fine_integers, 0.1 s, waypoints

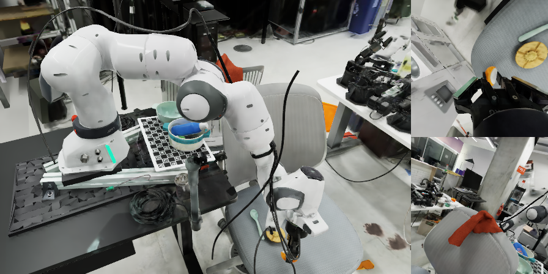R 505 -394 -116, -15 -18 -97, 60 76 -23, 35. Camera 46 -797 849, 27 73 -63, 94 -35 0
50537,-39361,-11590,-9976,-28741,3353,3482

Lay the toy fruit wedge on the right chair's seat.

50598,-39436,-14446,-10395,-28716,3219,0
